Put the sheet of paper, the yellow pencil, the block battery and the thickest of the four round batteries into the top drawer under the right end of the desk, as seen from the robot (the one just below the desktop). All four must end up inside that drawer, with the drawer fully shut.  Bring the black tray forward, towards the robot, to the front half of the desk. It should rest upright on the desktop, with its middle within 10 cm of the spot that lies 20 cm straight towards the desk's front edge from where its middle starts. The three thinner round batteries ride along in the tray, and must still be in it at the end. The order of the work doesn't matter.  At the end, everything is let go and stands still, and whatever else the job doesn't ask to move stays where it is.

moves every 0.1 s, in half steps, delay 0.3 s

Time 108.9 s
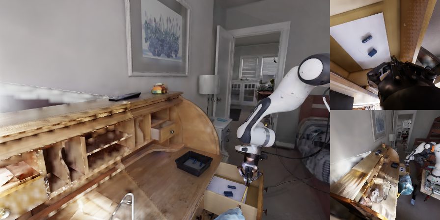C512 R609653442480593470572493431007e640498391

R500490500
R496486516
R494484527
R491484532507502502493
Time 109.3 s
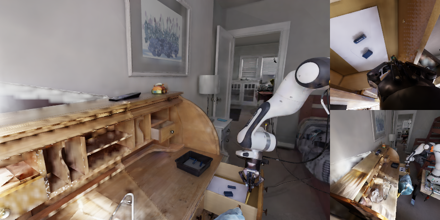C512 R610656436482593467572490432007e640500393

R490484535507502502493
R490484536507502502493
R490484536507502502493
R490486535507502502493
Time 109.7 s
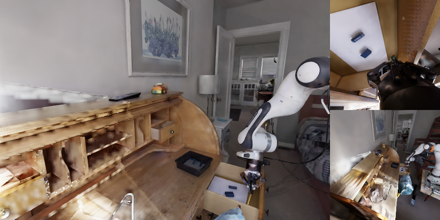C512 R610656436482592467573490432007e640499393

R492490528
R493496519
R496500507
R497504503
R498506501
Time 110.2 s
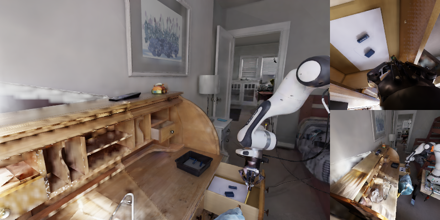C512 R610654440481593469573492432007e640499392

R498506501
R495504504
R494504506
R486504517503504503493
R481504527506504505493
R475508535508504506493
R470512539509504508493
R470522532506504506493
